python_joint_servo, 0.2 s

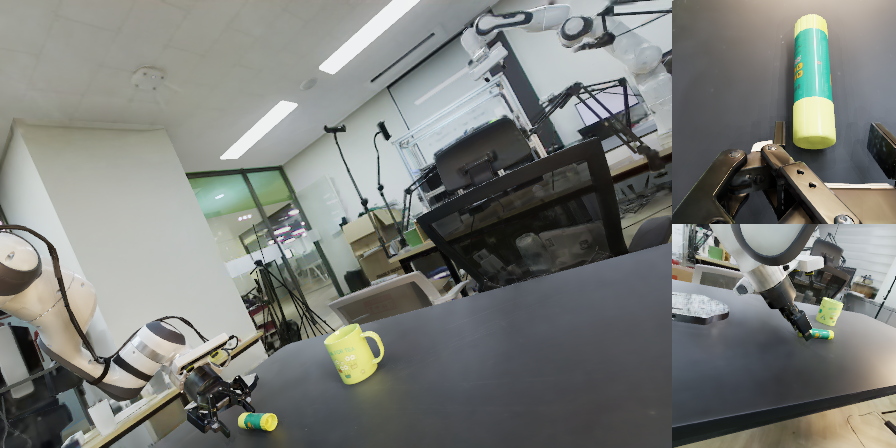R joints 46 59 -11 -76 -24 100 -38, 544 253 20, -5 -74 -67, -100 5 2, 64. Camera 177 -497 281, 80 59 5, 55 -71 -44
arm.servo_j([0.803, 1.036, -0.184, -1.320, -0.421, 1.746, -0.670])
arm.gripper.move(0.064)

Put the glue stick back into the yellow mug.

arm.servo_j([0.803, 1.056, -0.197, -1.304, -0.445, 1.727, -0.650])
arm.gripper.move(0.063)
